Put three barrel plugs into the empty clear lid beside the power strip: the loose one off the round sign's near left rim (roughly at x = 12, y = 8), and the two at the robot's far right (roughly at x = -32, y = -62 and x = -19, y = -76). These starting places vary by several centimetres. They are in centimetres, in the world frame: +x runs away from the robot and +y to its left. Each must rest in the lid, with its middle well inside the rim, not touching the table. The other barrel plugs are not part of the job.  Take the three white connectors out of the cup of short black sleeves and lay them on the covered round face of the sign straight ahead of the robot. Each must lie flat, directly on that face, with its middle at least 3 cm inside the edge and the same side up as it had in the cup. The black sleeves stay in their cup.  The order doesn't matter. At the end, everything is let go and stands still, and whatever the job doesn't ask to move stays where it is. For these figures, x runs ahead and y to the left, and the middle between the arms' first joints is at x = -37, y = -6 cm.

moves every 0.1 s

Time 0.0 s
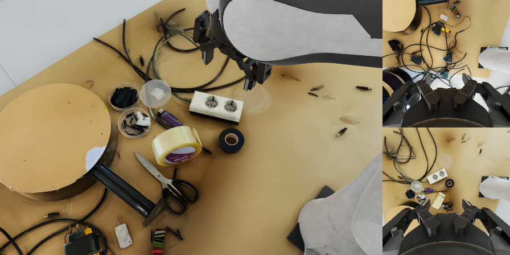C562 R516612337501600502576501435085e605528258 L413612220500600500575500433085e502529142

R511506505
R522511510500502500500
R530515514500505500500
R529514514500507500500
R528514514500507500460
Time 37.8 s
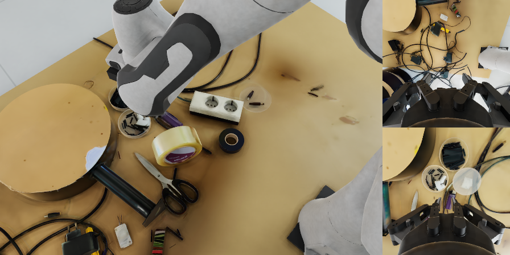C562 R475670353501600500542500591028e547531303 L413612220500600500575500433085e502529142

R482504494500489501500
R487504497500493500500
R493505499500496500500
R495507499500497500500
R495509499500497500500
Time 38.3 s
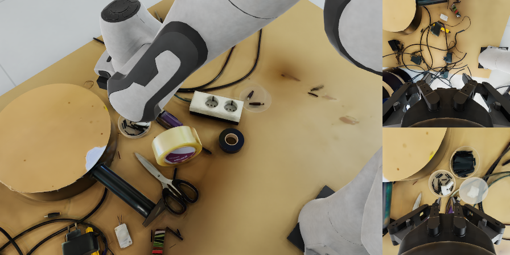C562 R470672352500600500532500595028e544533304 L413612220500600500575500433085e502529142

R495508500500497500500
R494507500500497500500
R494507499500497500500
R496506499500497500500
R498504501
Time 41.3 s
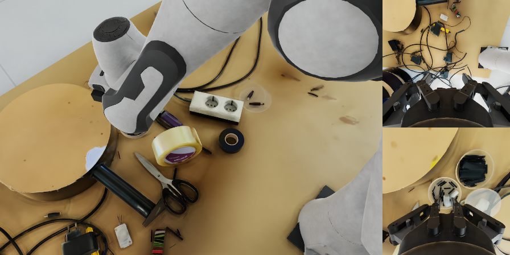C562 R464682351500600500527500596028e536539309 L413612220500600500575500433085e502529142

R500502501
R500502501
R500503501
R500503500
R500502500
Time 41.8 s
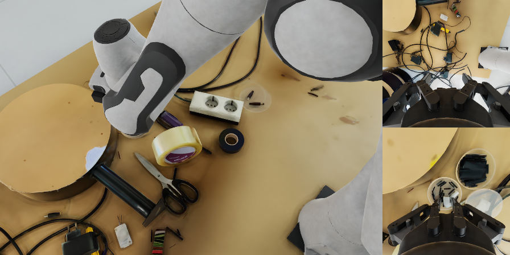C562 R464683351500600500527500596028e535539309 L413612220500600500575500433085e502529142

R500503500
R500504500
R500504500
R500500500
hold
R500499500
hold
R501498500
R501497500
R501498500500500500472
R501498499500500500472
R501499499500500500476
R501499499500500500484
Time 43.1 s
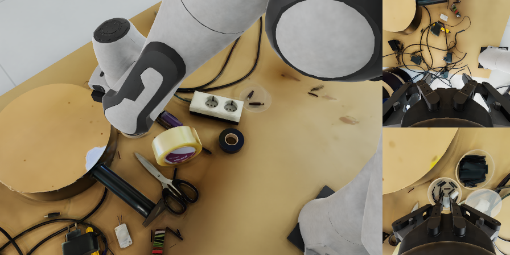C562 R464682351500600500527500596016e536539309 L413612220500600500575500433085e502529142

R501499499500500500484
R501499500500500500484
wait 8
R500488500
R500475499
R499466499
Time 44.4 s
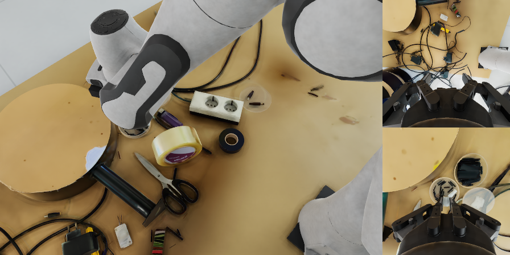C562 R464675352500600500527500596016e539536307 L413612220500600500575500433085e502529142

R498467498
R493472497
R489472497
R481475495
R477480493
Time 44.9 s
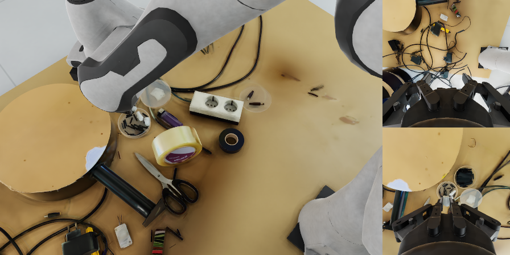C562 R458660350500600500527500596016e544532302 L413612220500600500575500433085e502529142

R471489492
R469494492
R468499493
R468500493
R468501493
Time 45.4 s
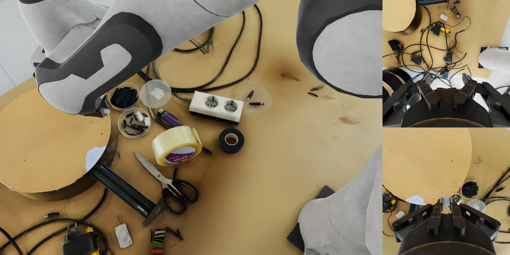C562 R442657345500600500527500596016e537536303 L413612220500600500575500433085e502529142

R468501493
R468501493
R468501493
R469502494
R473504495
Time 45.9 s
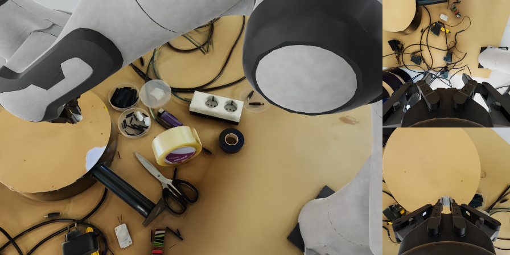C562 R426658341500600500527500596016e528543304 L413612220500600500575500433085e502529142

R480503497
R485505498
R489506499
R490508499
R491506500
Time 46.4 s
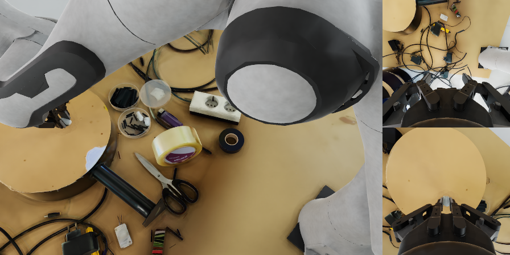C562 R420660340500600500527500596016e523548305 L413612220500600500575500433085e502529142

R494503500
R497505501
R499507501
R499506502
R499506502
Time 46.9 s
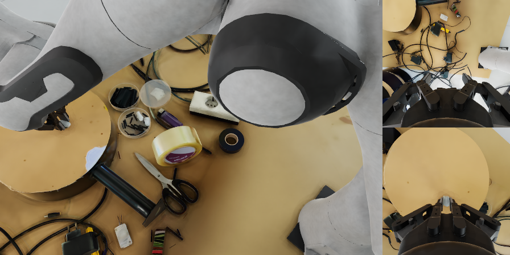C562 R419662340500600500527500596016e521550305 L413612220500600500575500433085e502529142

R499506502
R499506502
R499504502500500500514
R499501502500500500510
R499500501500500500510
